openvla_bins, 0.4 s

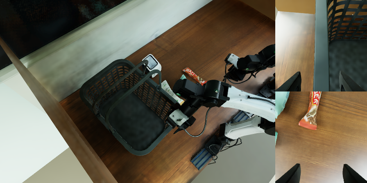R 498 -99 995, -35 14 93, 62 -70 34, 48. L 139 149 750, -52 73 44, -70 -66 27, 46. Camera 1011, -1 -45 -89

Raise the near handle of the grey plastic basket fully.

128 128 128 128 128 128 124 134 100 89 125 132 149 116
